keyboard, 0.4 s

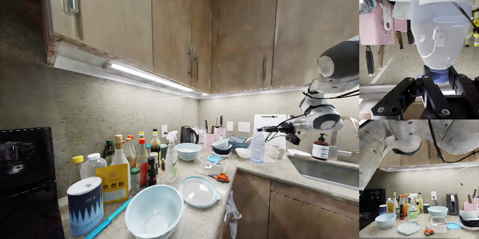R 575 128 719, -85 17 50, -50 0 -86, 31. Camera 391, 0 7 100, 100 0 0

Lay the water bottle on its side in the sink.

> d47 f3 s45 k8 q8 l19 x31
